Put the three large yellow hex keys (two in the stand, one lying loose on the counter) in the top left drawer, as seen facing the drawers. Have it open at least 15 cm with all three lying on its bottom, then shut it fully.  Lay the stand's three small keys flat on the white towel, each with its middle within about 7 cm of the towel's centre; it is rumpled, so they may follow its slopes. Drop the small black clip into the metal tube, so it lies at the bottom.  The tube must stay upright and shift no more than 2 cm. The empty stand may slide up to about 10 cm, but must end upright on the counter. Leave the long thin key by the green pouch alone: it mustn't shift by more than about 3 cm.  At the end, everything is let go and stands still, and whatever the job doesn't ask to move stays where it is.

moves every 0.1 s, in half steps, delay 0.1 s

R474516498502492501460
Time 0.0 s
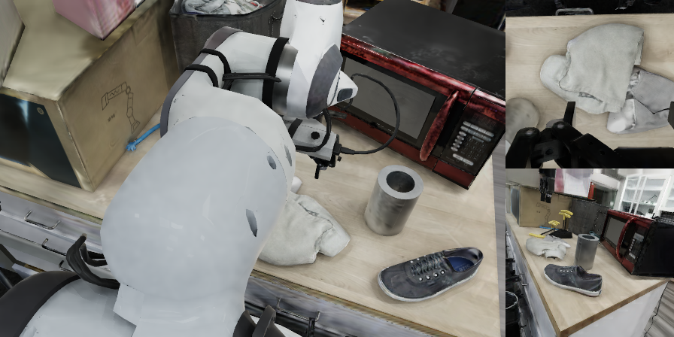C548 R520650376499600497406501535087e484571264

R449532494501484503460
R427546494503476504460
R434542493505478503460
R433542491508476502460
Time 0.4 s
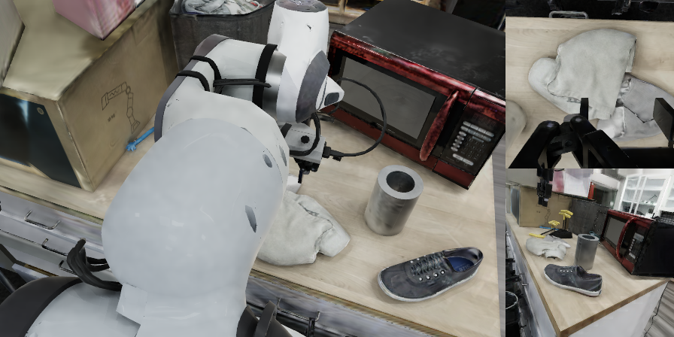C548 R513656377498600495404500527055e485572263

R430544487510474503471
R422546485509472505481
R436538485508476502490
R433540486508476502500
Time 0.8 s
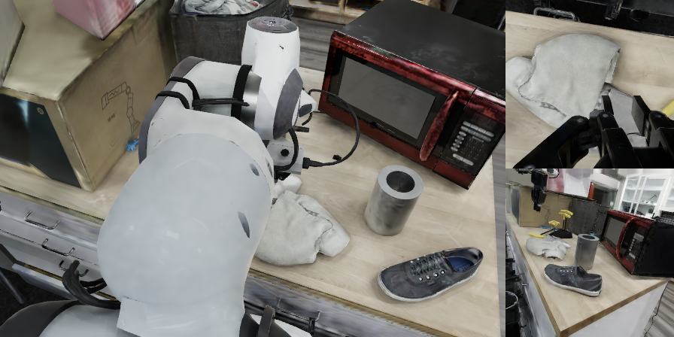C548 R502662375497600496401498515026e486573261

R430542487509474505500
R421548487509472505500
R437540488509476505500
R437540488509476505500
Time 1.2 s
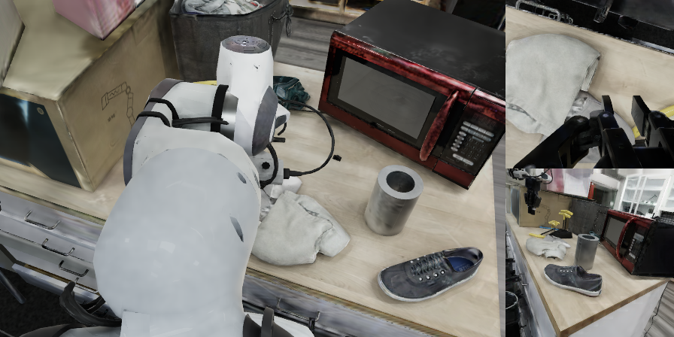C548 R492669374496600497400496503026e488573259

R434542489509474505500
R425546489509472505500
R437538491507478504500
R436540490507476504500
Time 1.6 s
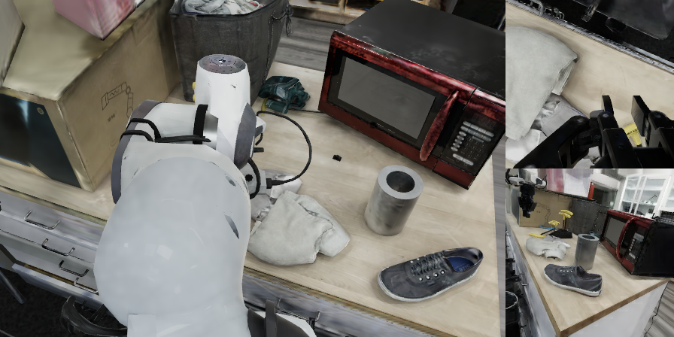C548 R481675373494600498401494491026e490573259

R432544492507474504500
R423550492507472504500
R436544494507478504500
R436546494504476504500
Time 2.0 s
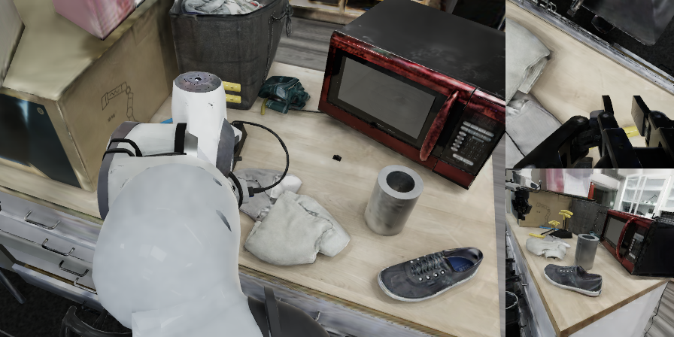C548 R471681372493600500402494479026e492573260

R433548495504474504500
R424552495504472504500
R437546497504478504500
R435546496504478504500
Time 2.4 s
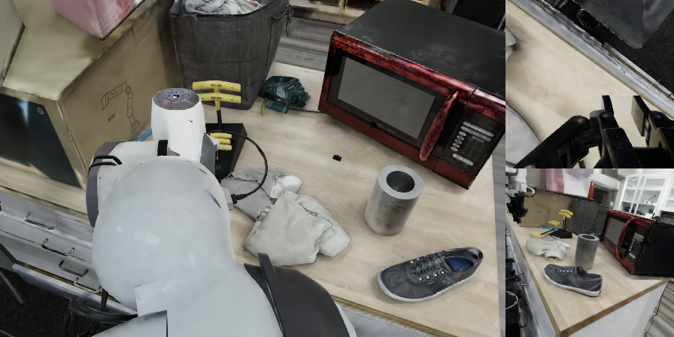C548 R461687371492600501406492467026e493571265

R432548497504476504500
R423552497506472505500
R437546497504476504500
R434548498504478504500
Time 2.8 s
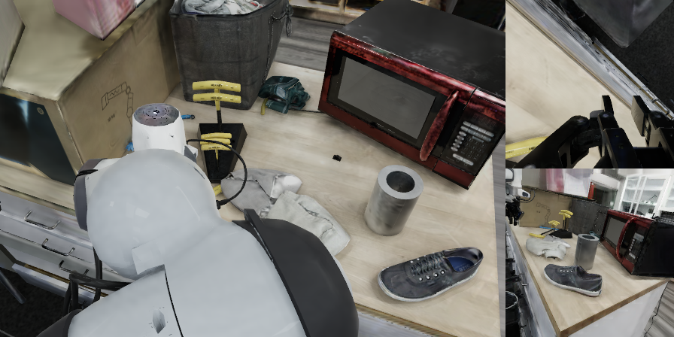C548 R449695370490599502411492455026e492568273

R430550501506476505500
R421552500506474505500
R433544500504478504500
R430544501504480504500
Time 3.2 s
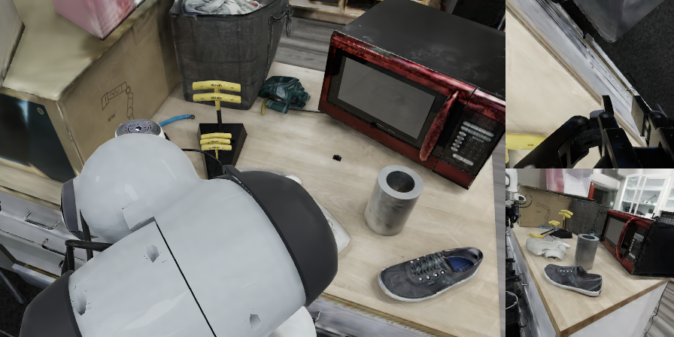C548 R441701369488599503416492446026e490567281

R423544506506478505500
R413548508508476506500
R427542508506480505500
R424544509506480505500
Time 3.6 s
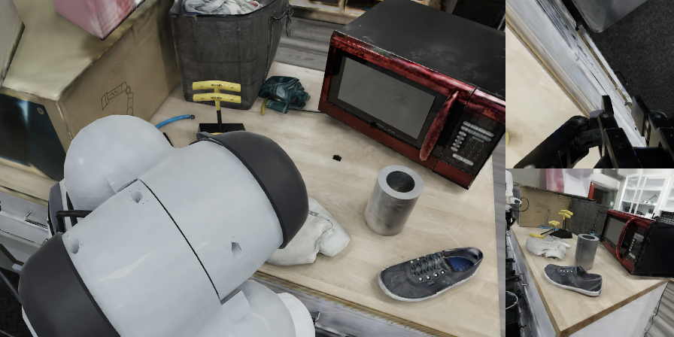C548 R431707368486599506422492438026e486567291

R420546511506480505500
R411548511508478506500
R423542510506480505500
R423544510508480506500
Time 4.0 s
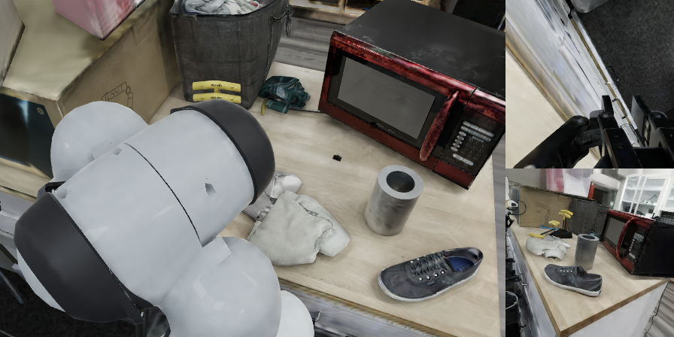C548 R419714368483598508429493430026e480568302

R421546514510480507500
R412550514512478506500
R427544512509482505500
R424546513509484505500
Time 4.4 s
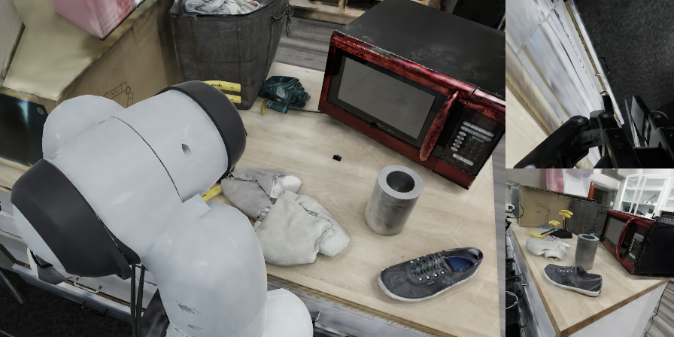C548 R409719368480597511436495423026e474571311

R419546517511484505500
R412550518512484506500
R425542516511488505500
R424544517512488506500
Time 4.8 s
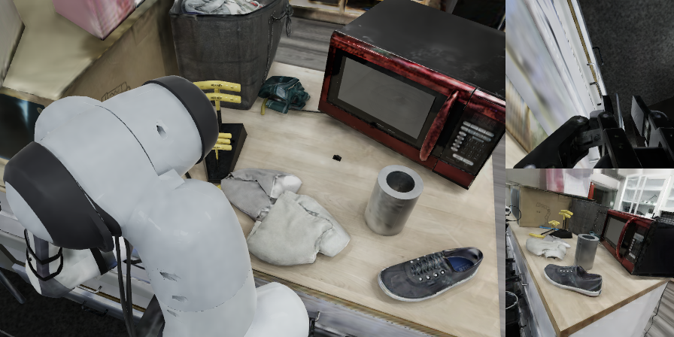C548 R398726369476596514444498417026e464577320

R419544522515486505500
R411546525517484506500
R425540520515486505500
R422540526521484504500
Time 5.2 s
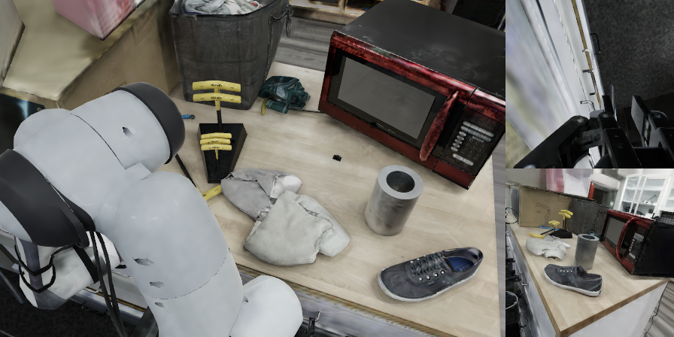C548 R388731370473594518449502414026e455582322

R420538534526482502500
R414538537531480500500
R406536544538478499500
R404532552545478496500
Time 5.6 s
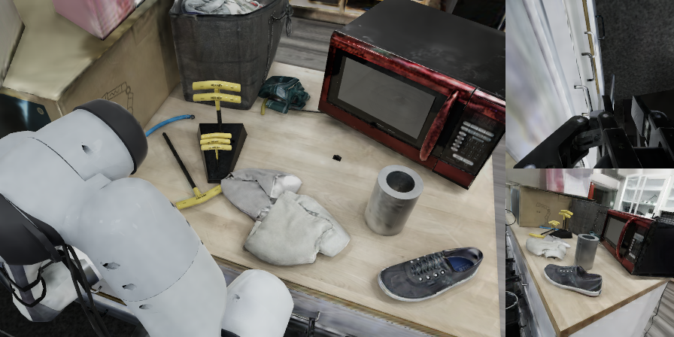C548 R377736373470591527456512411026e443590319

R427524546538484497500
R432516551541484494500
R437508558546484494500
R438498569554484491500
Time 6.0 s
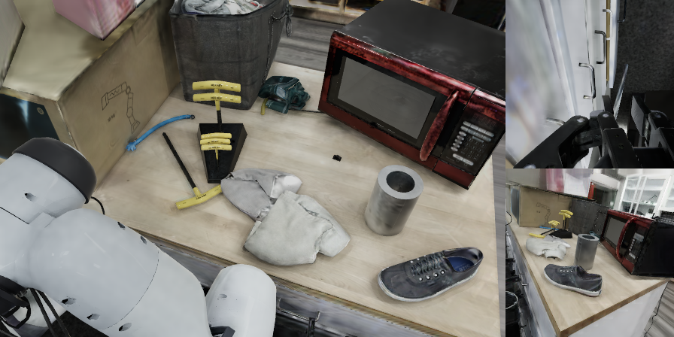C548 R367739378470586542464530412026e429600308

R434496568558484491500
R447496552546488494500
R449496548543488495500
R457494550540488496500
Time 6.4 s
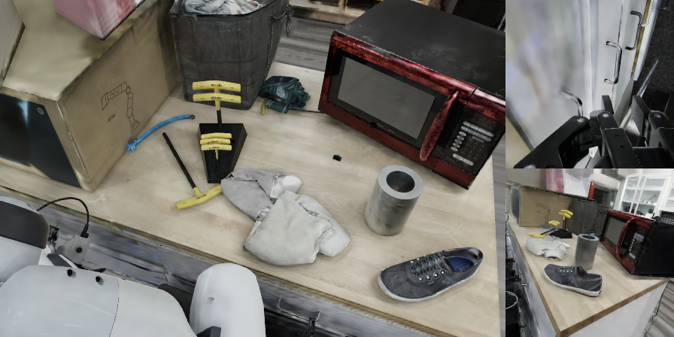C548 R360739384470576558470550419026e419612295

R461490554538490495500
R470492541530492495500e474580444
R469492534527492496500
R472492528524494497500
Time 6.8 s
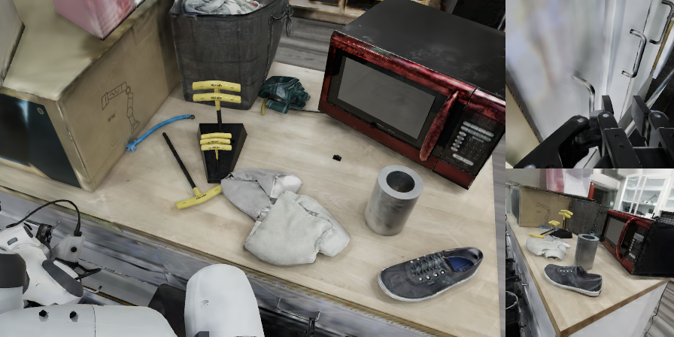C548 R356739390470567568475564427026e415624285

R475490528521496499500
R477492524521496499500
R478494522518498500500
R478494522518498500500
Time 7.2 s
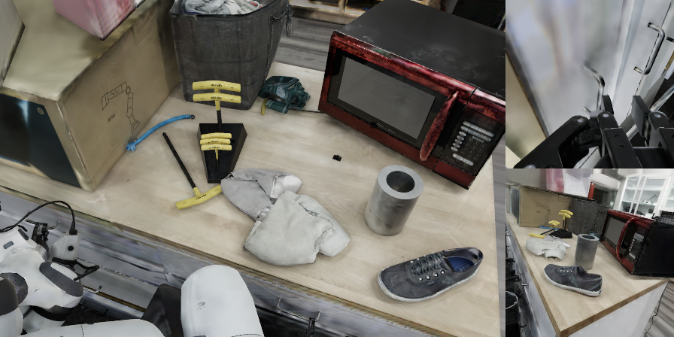C548 R354738393469561573478570432026e414631281

R479494519516498499500
R484496514512498499500
R488498510506500501500
R492498507
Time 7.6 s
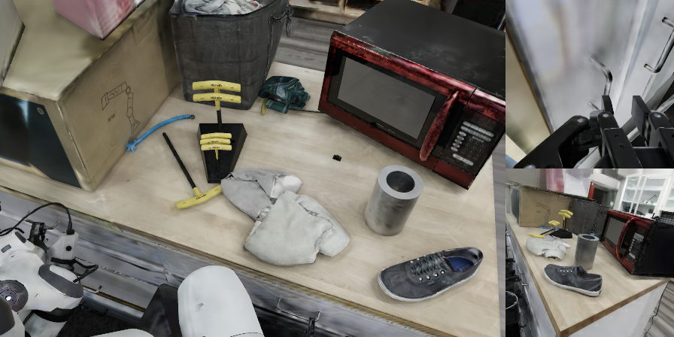C548 R352738394468557576480574436026e413637278

R494494508
R495492506
R496494504
hold
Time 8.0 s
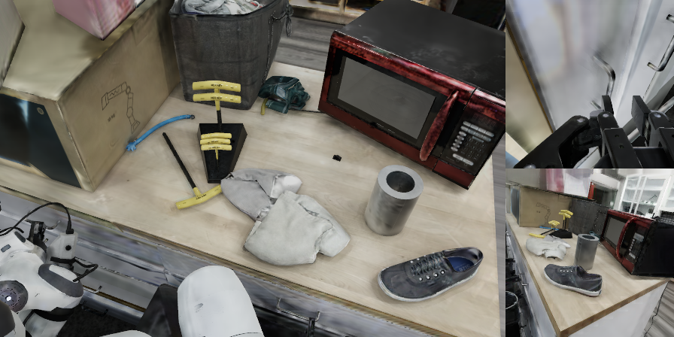C548 R352737395468556576479574437026e413638277

hold
hold
hold
hold
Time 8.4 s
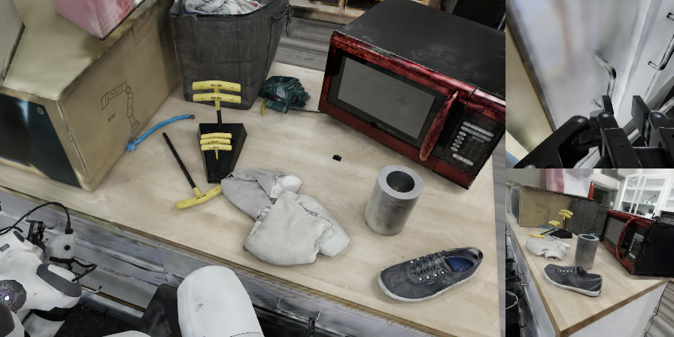C548 R352737395469556576478574436026e413639277

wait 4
R495510513
R491518527
R487526538
R486528545
R486526545
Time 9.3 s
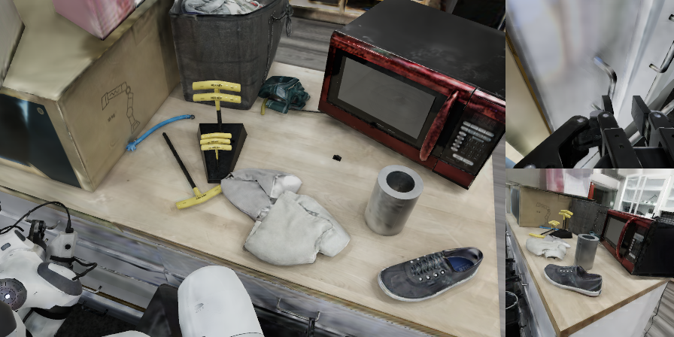C548 R351740399469556577478574437026e412641279

R488522532
R487520525
R486518518
R486518518
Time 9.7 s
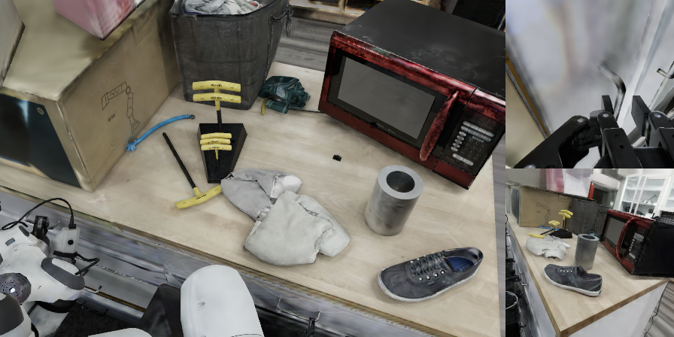C548 R350742402469556577478575437026e412644282

R487516521
R489516521
R491516522
R492514516
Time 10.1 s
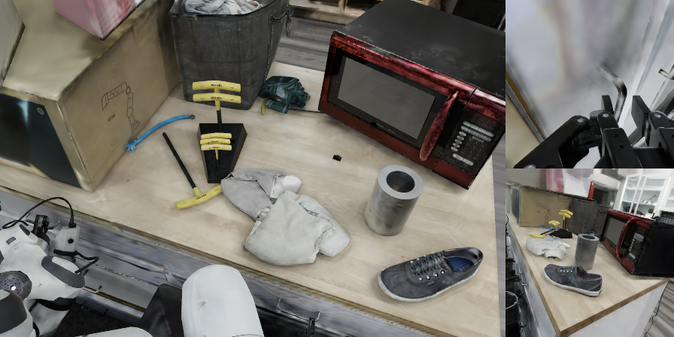C548 R349743404469556577478575437026e411646284

R494512512
R494510508
R495508506
R496506504
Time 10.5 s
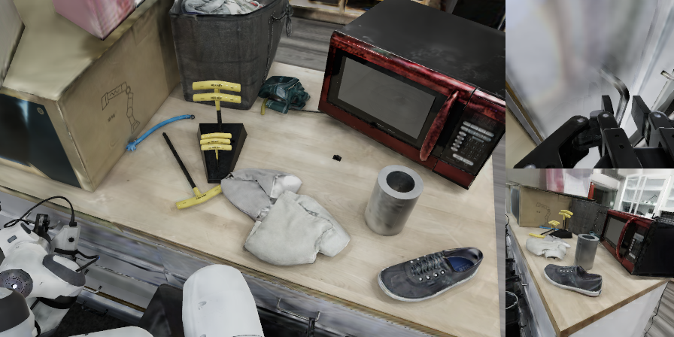C548 R349744405469556577478575437026e411647285

R497506505
R497504505
R498504504
hold
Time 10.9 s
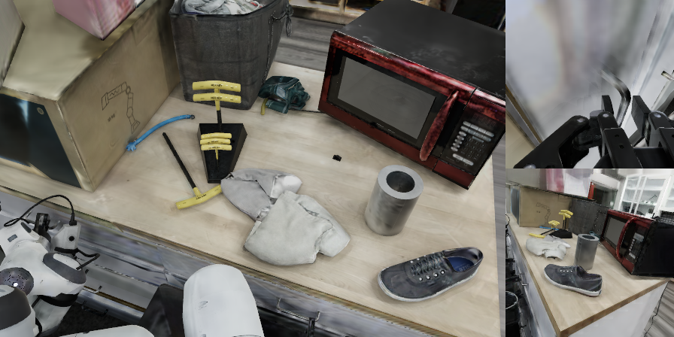C548 R349744406469556577478575437026e411647286

R498502495
R498500495
R500498496
R499496497
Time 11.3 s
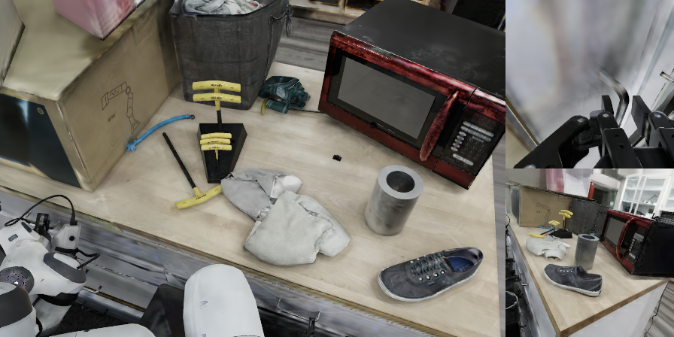C548 R348745406469557576479574436026e411647287

R501494498
R501494498
R501494498
R503496499
R503496499
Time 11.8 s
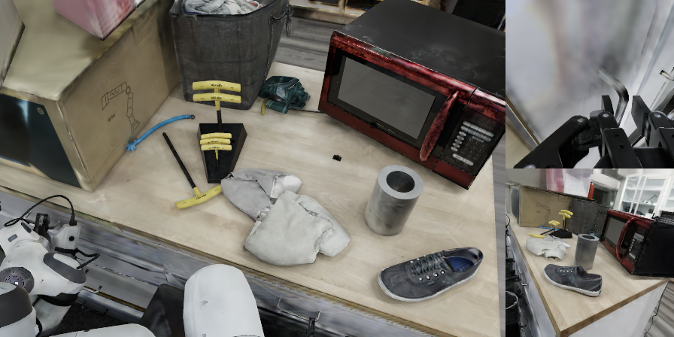C548 R348744406468556576478574436026e411647287

R504498500
R505498498
R505500498
R505500498
R505500498
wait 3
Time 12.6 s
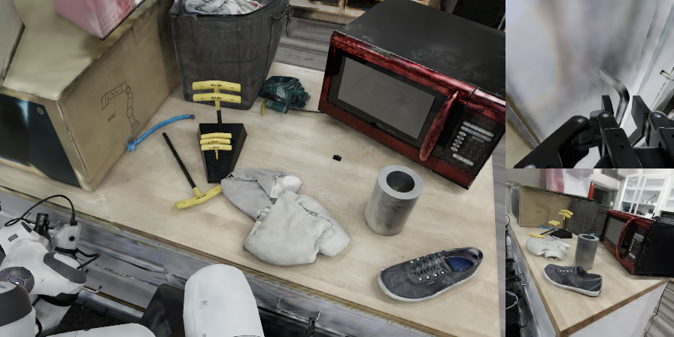C548 R348744406469556576478574436026e411647287

hold
hold
R498500499501500498474
R498500499501500498474
R498500499501500498477
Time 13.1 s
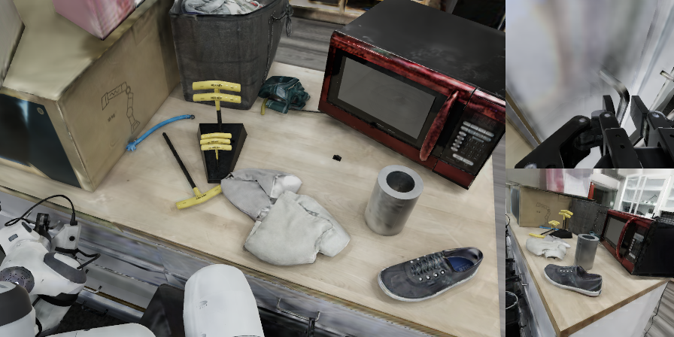C548 R349744406469556576478574436013e411646287

R500500500501500498487
R500500500501500498491
R500500500501500498491
R500500500501500498491
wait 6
R489500472502498501491
R479498444504496502491
R477498439504494504491
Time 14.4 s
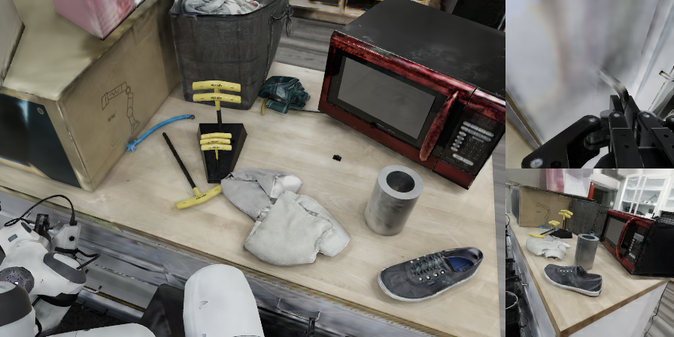C548 R348744405469557576479574436009e411647285

R470498418506492505491
R466498404507490508491
R470498418507492508491
R469498415507492508491
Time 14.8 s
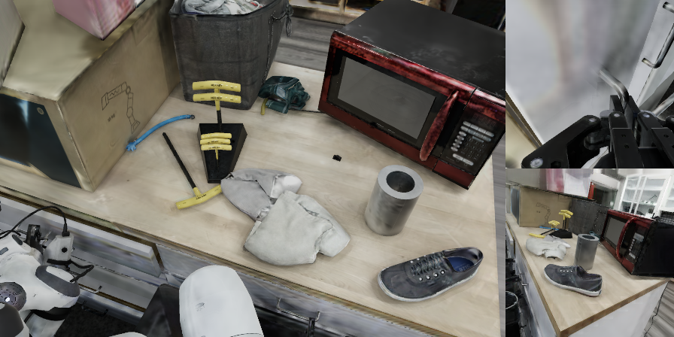C548 R344744393466555576480574436009e412648277

R469498415509492509491
R477498435507494508491
R474498431509494509491
R473498426509492509491
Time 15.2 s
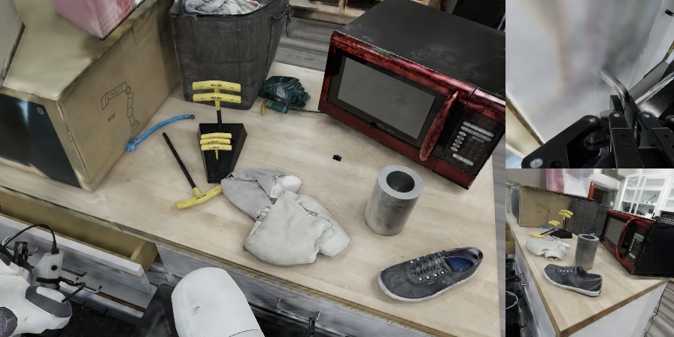C548 R340744382462553575481575437009e415650267

R477498439507494508491
R473498430508492511491
R471498420508492511491
R475498434506494510491
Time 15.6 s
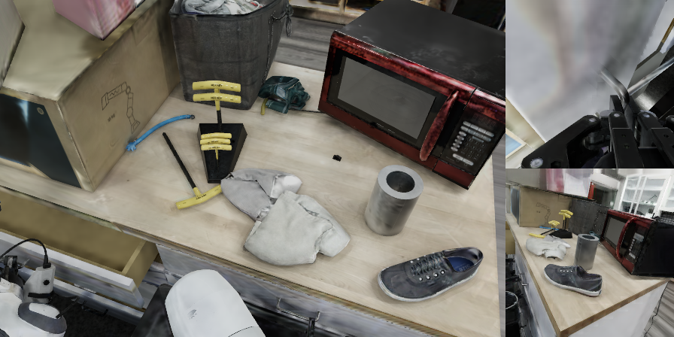C548 R336744371458551575481576438009e419654258

R474498428506494510491
R474498428506494510491
R475498434506494510491
R481498452507494508491
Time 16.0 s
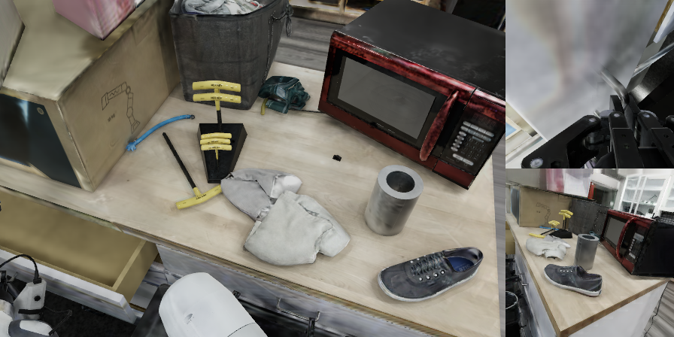C548 R333744361455549574482577438009e423658251

R483498458507496508491
R486498466507496508491
R488498471507498508491
R489498474507496508491
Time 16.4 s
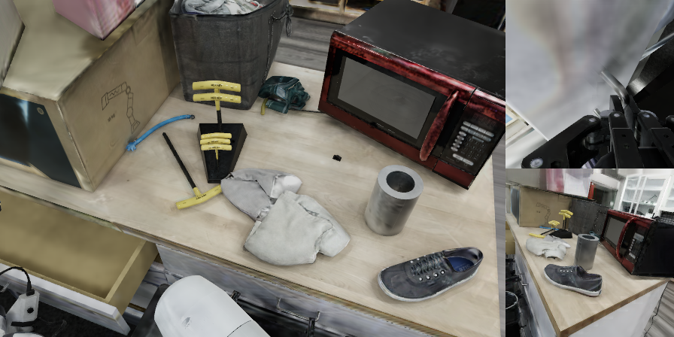C548 R331744356453548574482577439009e427662246

R489498474504496509491e527538478
R489498474504496509491
R489498474503496508491
R488498471503498508491
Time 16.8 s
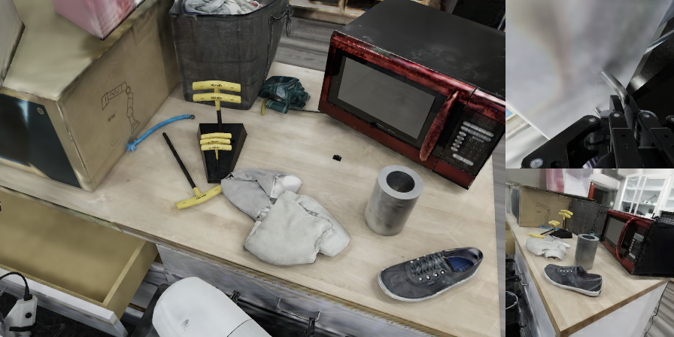C548 R331744354452546575482578440009e429665244

R489498474503498508491
R489498477503498508491
R491498482503498508491
R493498487503498508491
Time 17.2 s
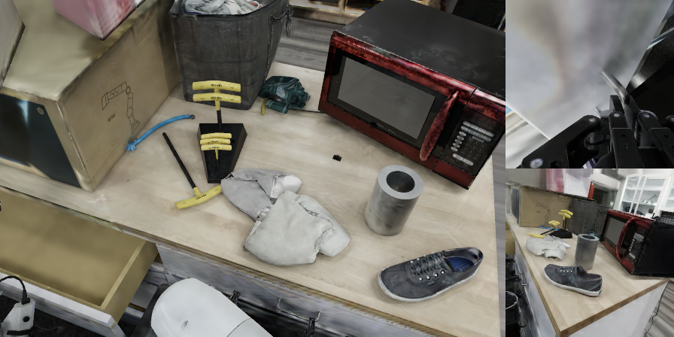C548 R330744352452546575482578440009e430666243

R494498490501498507491
R496498491501498507491
R496498491501498507491
R496498491501498507491
R496498491501498507491
R496498491501498507514
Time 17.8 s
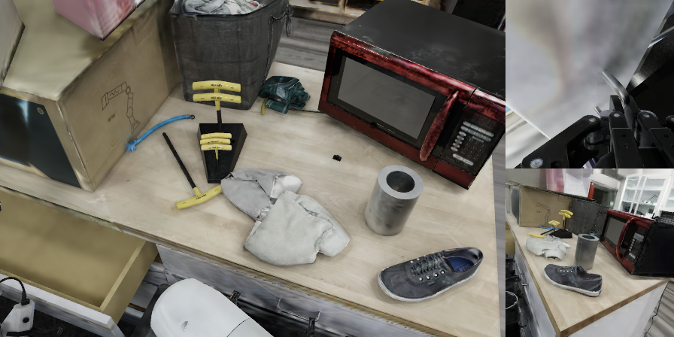C548 R330744352451546575482578440009e431666242

R496498491501498507513
R496498491501498507513
R496498494501500507505
R497498501501500507500
